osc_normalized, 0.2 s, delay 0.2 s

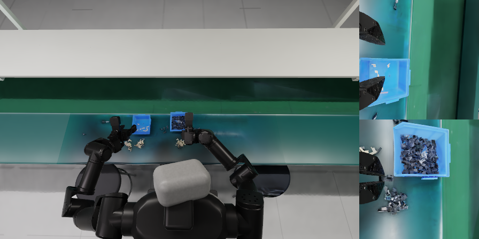R 483 -40 79, 40 0 -92, -1 -100 0, 9. L 513 339 136, 71 -5 -70, 1 -100 7, 60. Camera 33 -15 1297, 41 2 -91, 1 -100 -2

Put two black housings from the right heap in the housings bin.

[0.135, 0.083, -0.032, 0.007, -0.018, -0.004, 1.00, 0.000, 0.000, 0.000, 0.000, 0.000, 0.000, -0.30]
